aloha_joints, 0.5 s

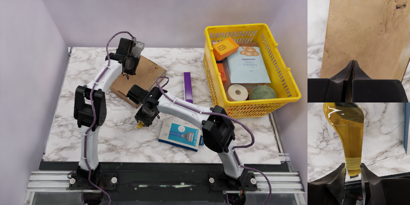R joints 56 123 106 -61 7 89, 249 92 92, 20 11 -97, -53 -82 -21, 24. L joints -16 126 110 -35 5 7, 527 146 105, 56 -24 -79, -41 -91 -1, 0. Camera -131 38 983, 48 0 -88, 0 -100 0
[-0.277, 2.207, 1.915, -0.618, 0.086, 0.115, 0.00, 0.969, 2.143, 1.846, -1.056, 0.116, 1.545, 0.30]

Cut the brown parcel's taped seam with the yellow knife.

[-0.279, 2.256, 1.871, -0.589, 0.081, 0.105, 0.00, 0.839, 1.963, 1.666, -0.648, 0.217, 1.018, 0.00]
